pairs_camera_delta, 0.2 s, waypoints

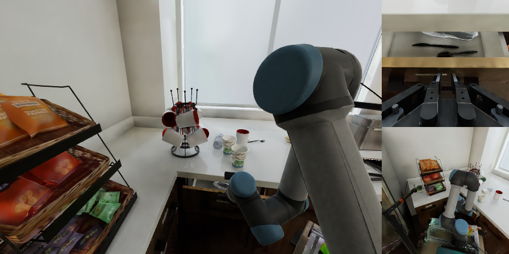R 189 340 702, 10 58 81, 98 6 -17, 18. Camera 504, 0 -94 -34

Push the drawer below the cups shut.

position x=+4 y=-8 z=+24 rotation rx=+0.1 ry=+0.0 rz=-0.1
